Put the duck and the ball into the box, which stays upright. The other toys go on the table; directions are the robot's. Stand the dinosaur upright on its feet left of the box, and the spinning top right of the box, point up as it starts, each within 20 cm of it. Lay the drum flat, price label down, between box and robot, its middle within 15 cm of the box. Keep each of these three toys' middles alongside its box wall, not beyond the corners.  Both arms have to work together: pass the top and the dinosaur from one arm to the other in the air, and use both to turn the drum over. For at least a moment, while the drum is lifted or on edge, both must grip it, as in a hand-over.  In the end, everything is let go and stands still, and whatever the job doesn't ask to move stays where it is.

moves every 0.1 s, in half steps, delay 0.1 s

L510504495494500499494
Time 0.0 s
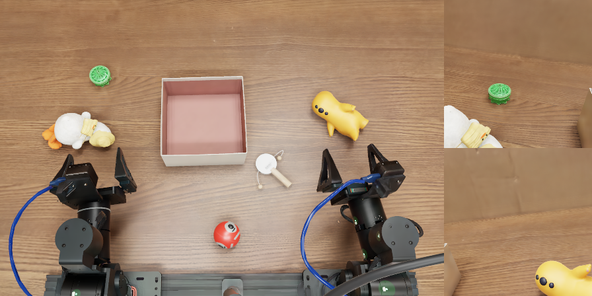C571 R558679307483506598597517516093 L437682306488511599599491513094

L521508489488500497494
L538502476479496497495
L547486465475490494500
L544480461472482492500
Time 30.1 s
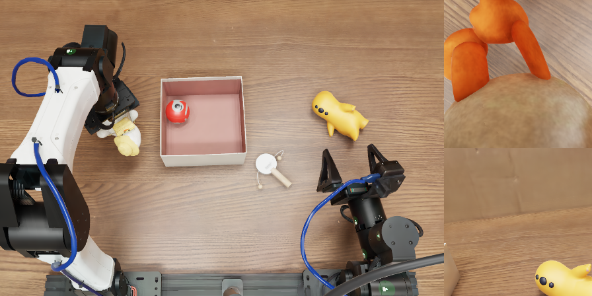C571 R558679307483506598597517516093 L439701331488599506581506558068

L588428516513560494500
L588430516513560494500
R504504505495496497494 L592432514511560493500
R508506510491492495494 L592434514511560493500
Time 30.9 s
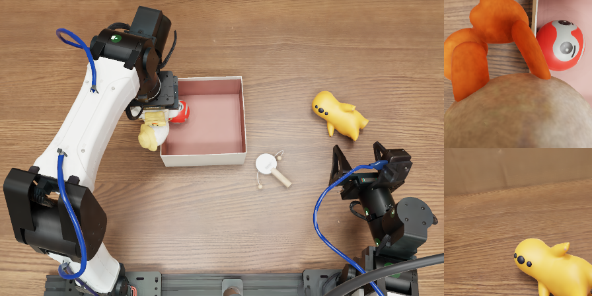C571 R565686311482523596598517514086 L464688334496599514600504502068

R495490532483446474500 L596476507503560495500
R501492533482448473500 L599480506503560495500
R506494536483448471500 L594494503501560494500
R513490540488450469500 L592506502502560492500
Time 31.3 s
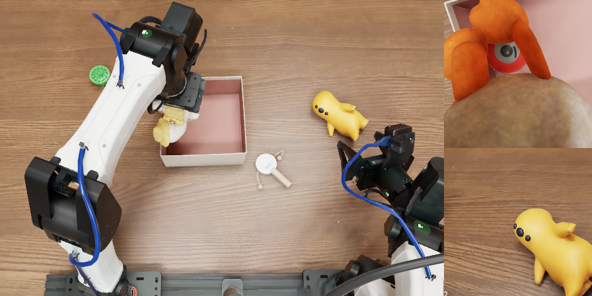C571 R568691316464548580593516533086 L478688335500599514595504470068

R519490542491452469500 L573528499501560494500
R523492544491454469500 L561542504504560493500
R524492542494460471500 L540562496500546496500
R524494538496464472500 L526580488497530498500
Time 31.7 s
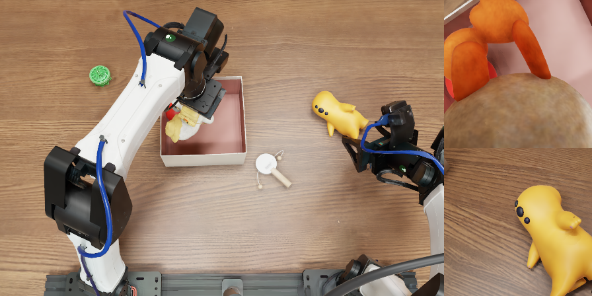C571 R571693321455563563587514548086 L485694337505599515586503449068

R524498533495468474500 L521586485495520497500
R520496526498476480500 L518558485495514497500
R521500527497478482500 L520550486496510495500
R518502525491478483500 L521544492499506495500
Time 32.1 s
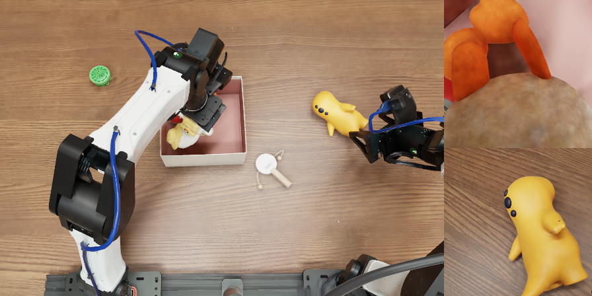C571 R574695325453571552581511558086 L486707336505599513581503442068

R520502529491478483500 L520546491498506496500
R515502525495480485500 L518540490498504496500
R512502526495480485500 L520530491498504496500
R510502522492480486500 L519522492498504496500
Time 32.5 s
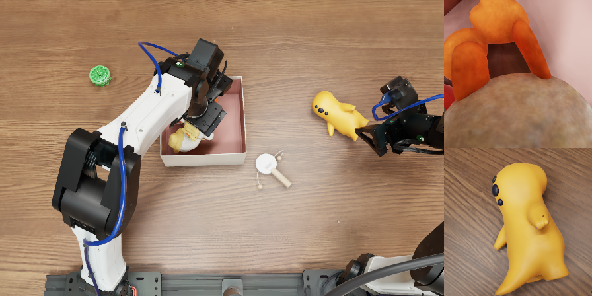C571 R578696328454578543576510564086 L486715336506599513581503441068

R510504522491480488500 L519518492499504495500
R510504522493482489500 L519516492499504495500
R508502521495484490500 L519514492498504496500
R508502519495484490500 L519512495499504495500
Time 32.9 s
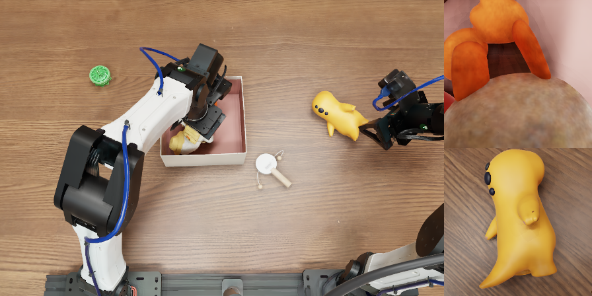C571 R580697331455583534572511569086 L486718336506599513581503441068

R506502518493484491500 L519512495500504496500
R506502518495486492500 L519512492498504496500
R501502514499490495500 L517508491498504496500
R497498510501492498500 L518504494498504496500
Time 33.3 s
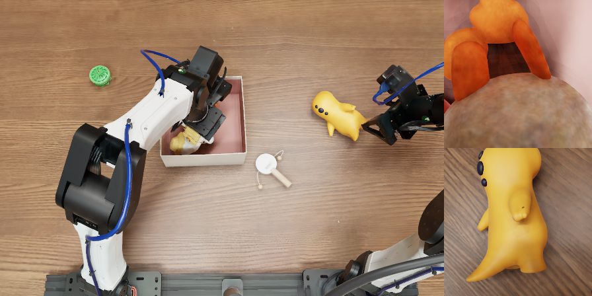C571 R582698332457586527569511572086 L486720336506599513581503441068

R495496509500494500500 L518500494500504496500
R493496508 L518500494500504496500
R493496508 L518498494500504496500
R493496508 L518498494498504496500
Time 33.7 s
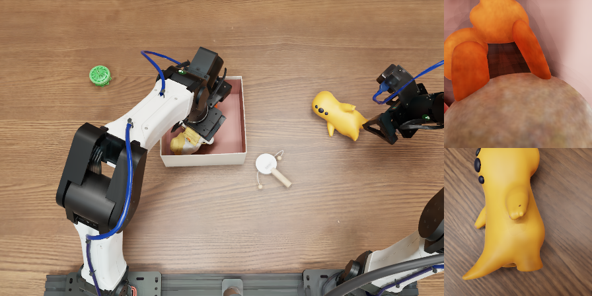C571 R582699333458587526568511573086 L486720336506599513581503441068

R494496506 L518496494498504496500
R495498504 L516496496
R496498502 L514498497
L510496499
